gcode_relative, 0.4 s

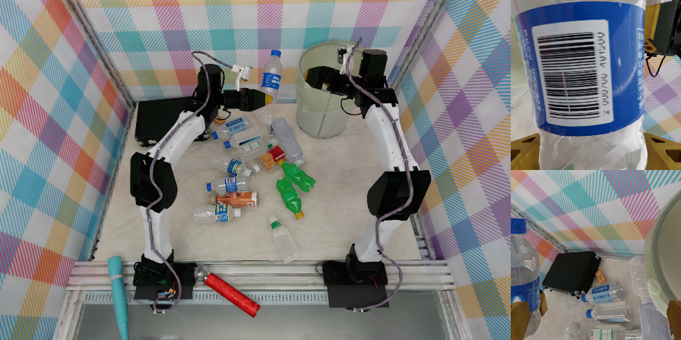R 517 -180 360, 66 68 -32, 43 -69 -58, 90. L 461 -29 328, 13 -98 -13, -71 -18 68, 57. Camera -159 -1 970, 50 1 -87, 0 -100 -2

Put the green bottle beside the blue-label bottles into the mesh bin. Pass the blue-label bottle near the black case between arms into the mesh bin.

T1 G91 G1 X-15.9 Y15.2 Z4.3 A4.4 B0.4 C7.3 S91.3
T2 G91 G1 X0.0 Y0.0 Z0.0 A0.0 B0.0 C0.0 S34.0
